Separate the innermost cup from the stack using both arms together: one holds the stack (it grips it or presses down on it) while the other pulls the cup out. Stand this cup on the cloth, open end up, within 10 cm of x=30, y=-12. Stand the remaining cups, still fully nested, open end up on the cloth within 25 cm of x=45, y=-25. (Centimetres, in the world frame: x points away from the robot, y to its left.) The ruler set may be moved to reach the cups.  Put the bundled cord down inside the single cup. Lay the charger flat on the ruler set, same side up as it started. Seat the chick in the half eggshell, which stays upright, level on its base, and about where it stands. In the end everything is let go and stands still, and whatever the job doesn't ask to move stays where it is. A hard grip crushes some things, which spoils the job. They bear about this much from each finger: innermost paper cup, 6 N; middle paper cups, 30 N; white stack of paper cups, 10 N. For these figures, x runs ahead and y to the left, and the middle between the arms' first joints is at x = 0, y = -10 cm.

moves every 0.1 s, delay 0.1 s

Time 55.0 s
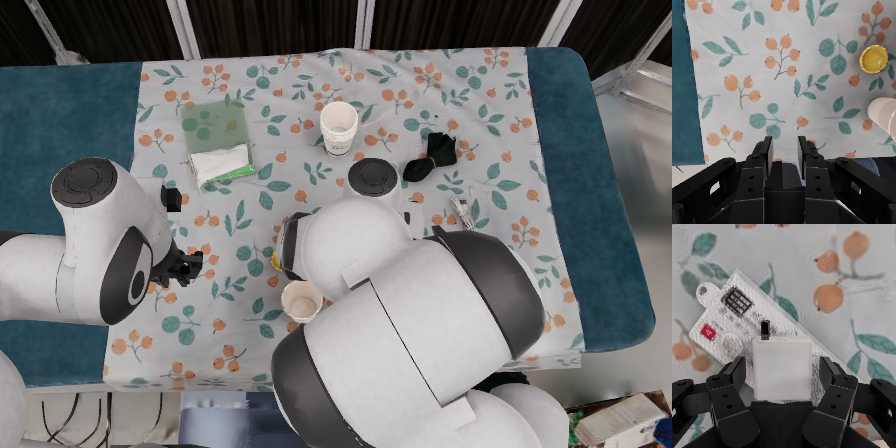C568 R522764346505600501494501400065e518612274 L440725322505600498600495503024e422603220

R504447499499494501480
R503450494497490504480
R508469489496483506481
R515486487495479505495
R521496488495475504500
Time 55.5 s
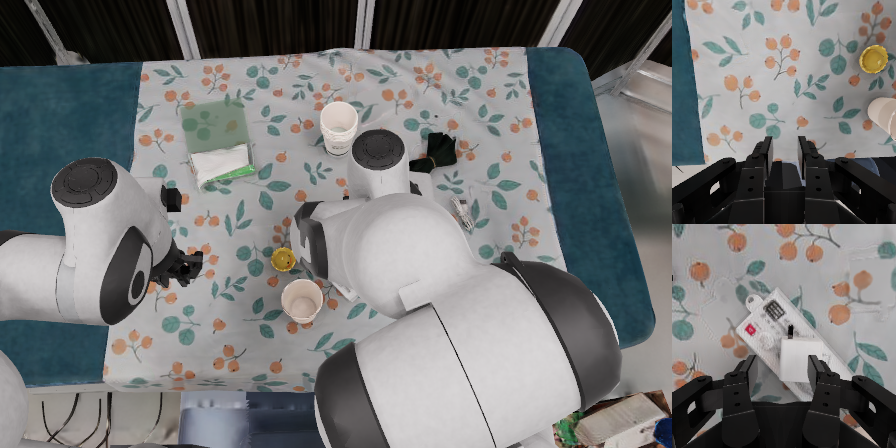C568 R525749351506600503510503400045e526607268 L440725322505600498600495503024e422603220

R525500492496473502500
R526500495496472501500
R524500498497471501500
R523499499497471502500
R523499501498471502500
